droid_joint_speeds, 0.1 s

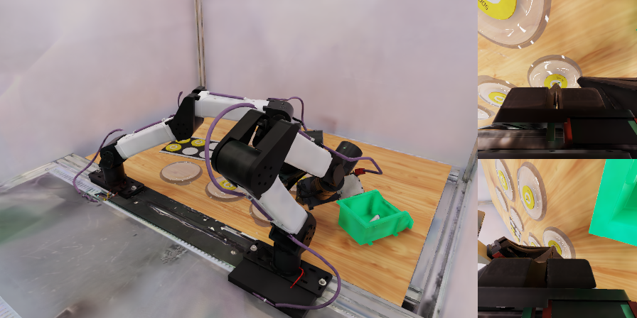R joints -10 53 18 -20 -30 38, 208 -234 57, 57 41 -71, -40 -62 -68, 0. L joints -68 154 150 -77 -9 -45, 198 -176 40, 19 -9 -98, -38 -93 1, 0. Camera -532 -560 621, 71 51 -49, 59 -81 0

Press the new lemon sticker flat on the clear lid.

[0.01, 0.01, 0.04, -0.04, 0.02, 0.01, 1.00, -0.01, 0.03, 0.03, -0.02, 0.00, -0.01, 1.00]
